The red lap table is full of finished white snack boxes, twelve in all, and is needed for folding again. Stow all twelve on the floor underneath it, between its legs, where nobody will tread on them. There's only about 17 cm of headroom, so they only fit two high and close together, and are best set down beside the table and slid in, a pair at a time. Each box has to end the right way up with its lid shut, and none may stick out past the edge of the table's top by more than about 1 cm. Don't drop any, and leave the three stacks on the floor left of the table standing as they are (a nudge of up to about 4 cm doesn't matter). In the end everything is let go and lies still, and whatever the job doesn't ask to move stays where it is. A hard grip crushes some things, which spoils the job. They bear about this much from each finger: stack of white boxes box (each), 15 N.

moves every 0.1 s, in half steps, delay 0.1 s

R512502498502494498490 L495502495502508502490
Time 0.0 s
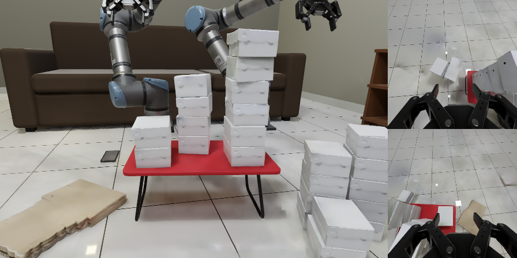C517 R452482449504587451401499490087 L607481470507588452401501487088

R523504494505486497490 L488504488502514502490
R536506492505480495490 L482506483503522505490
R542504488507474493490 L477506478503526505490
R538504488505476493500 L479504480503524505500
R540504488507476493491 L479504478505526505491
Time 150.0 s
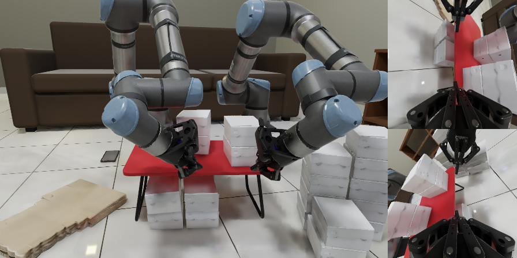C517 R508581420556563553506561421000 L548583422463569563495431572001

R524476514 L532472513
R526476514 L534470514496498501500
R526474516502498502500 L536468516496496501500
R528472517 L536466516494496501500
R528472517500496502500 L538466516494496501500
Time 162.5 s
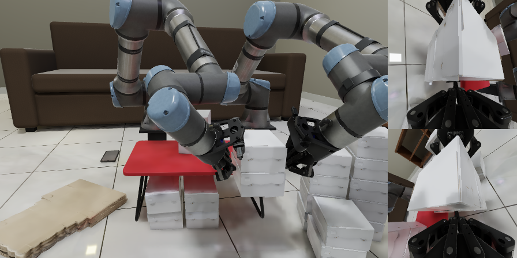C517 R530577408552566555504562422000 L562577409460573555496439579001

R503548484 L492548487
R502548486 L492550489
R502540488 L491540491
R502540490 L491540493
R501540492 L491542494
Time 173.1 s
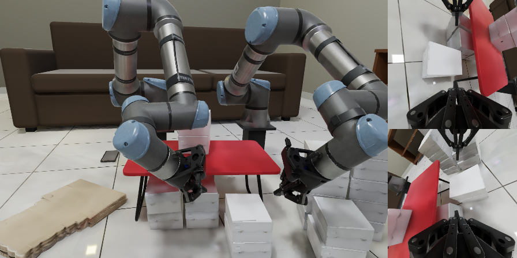C517 R511597414554568549500558419000 L563597411463576553501443582001

R476456510498504500500 L485462530
R478462509 L488466526
R478464511 L484468526498502500500
R478466513498504500500 L481470527
R477464517 L479470529498502500500
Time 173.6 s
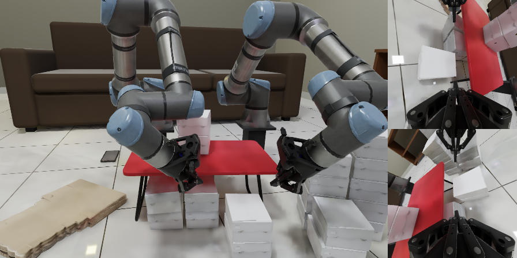C517 R508591416554569548499557418000 L561592415463576553502443582001

R477462519 L477468529
R475462520498502500500 L477468531496502499500
R475462520 L477468531
R474464522496502499500 L475468530
R474466526 L473470530498502500500
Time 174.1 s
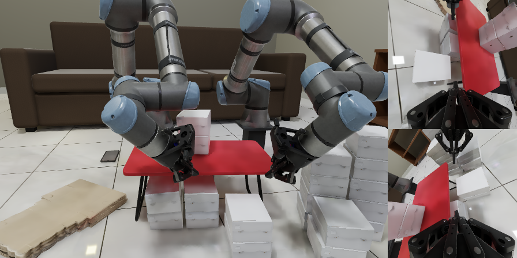C517 R505585419555569547498557418000 L558587420464577553503444583001

R475468528 L473472532
R475470530496504499500 L471472532498504500500
R475472530 L471474532
R475472530 L471474532
R478476527 L473476528
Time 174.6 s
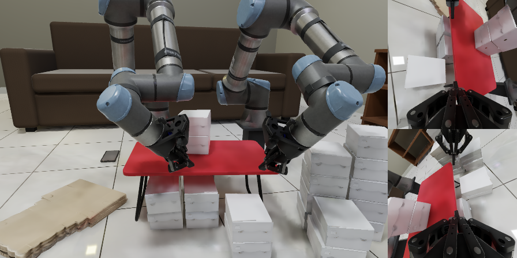C517 R501580423556570545498556417000 L554583424465578552504445583001

R477476529498504502500 L473478528
R477478531 L473478528498502502500
R477480533 L471478530
R474480534 L469476530
R474480536498502500500 L469476531
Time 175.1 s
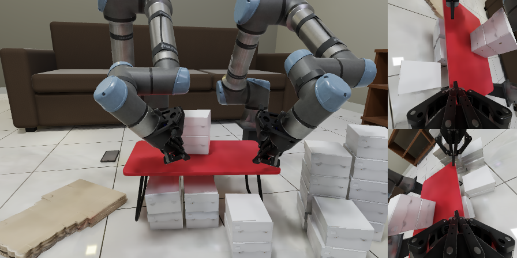C517 R498577428556570544496555417000 L550580429465578552504446584001

R474480536 L469476531498502500500
R474480538496502499500 L469476531
R479482533 L473480528
R479482533 L473480528498502500500
R479484533498504500500 L473480528
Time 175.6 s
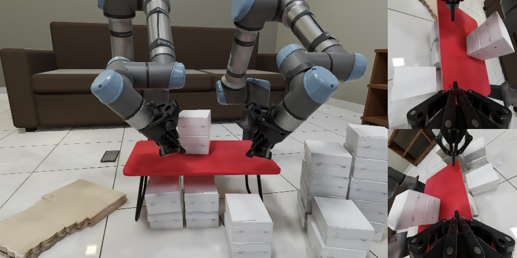C517 R494574434557571542495554416000 L545576433465578552505446584001

R476482535 L471478530498502500500
R476482537 L469478531
R476482537498504500500 L469478531498504500500
R476482539 L469478531
R476482539 L468478533
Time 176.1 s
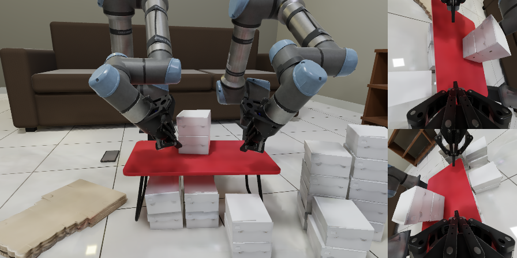C517 R491571439557571541494554416000 L541573437466579552506447585001

R479484533 L473480528
R479486533496502499500 L473480528
R478486535 L473480528498502502500
R478486537 L471480530
R476484537 L471480532
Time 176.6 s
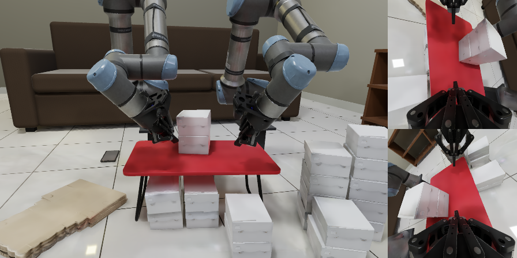C517 R488569445558571540493553415000 L537570442467579552507447585001

R476484539498502500500 L468478533
R476484539 L470480534498502500500
R476484537498504500500 L471480532
R478486535 L473482530
R484490526 L480486521
